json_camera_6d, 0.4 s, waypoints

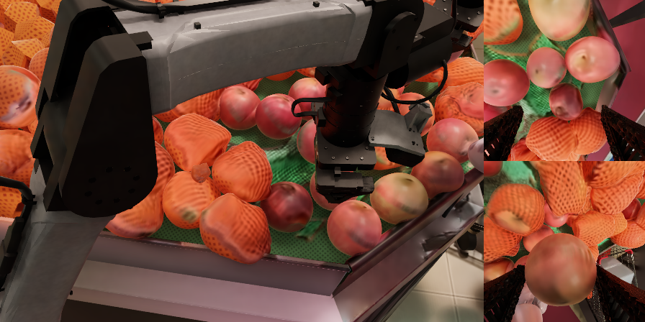R 318 -200 604, 9 35 93, 53 -81 25, 81. L 127 10 534, 6 55 83, -6 83 -55, 94. Camera 548, -3 -63 -78
{"right": {"position": [0.318, -0.200, 0.604], "rotation": [-0.840, -0.476, 0.260, 0.535, -0.808, 0.247], "gripper": 0.081}, "left": {"position": [0.127, 0.010, 0.534], "rotation": [0.997, 0.015, -0.079, -0.056, 0.833, -0.550], "gripper": 0.094}}

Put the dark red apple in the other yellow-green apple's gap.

{"right": {"position": [0.318, -0.200, 0.604], "rotation": [-0.840, -0.476, 0.260, 0.534, -0.809, 0.246], "gripper": 0.071}, "left": {"position": [0.088, 0.018, 0.531], "rotation": [0.996, 0.089, -0.024, -0.088, 0.842, -0.533], "gripper": 0.094}}
